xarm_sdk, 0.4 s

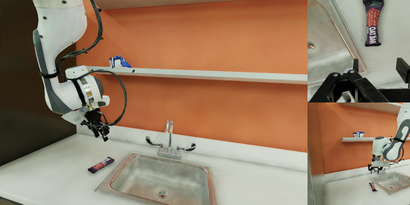R 525 76 165, 35 -10 -93, 31 95 2, 63. Camera -76 -352 454, 95 28 -15, 29 -96 5
arm.set_servo_cartesian([525.1, 75.9, 165.4, 178.9, 21.3, 161.4])
arm.set_gripper_position(610)

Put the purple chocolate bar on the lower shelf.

arm.set_servo_cartesian([519.5, 86.0, 117.4, 179.1, 23.7, 163.0])
arm.set_gripper_position(618)
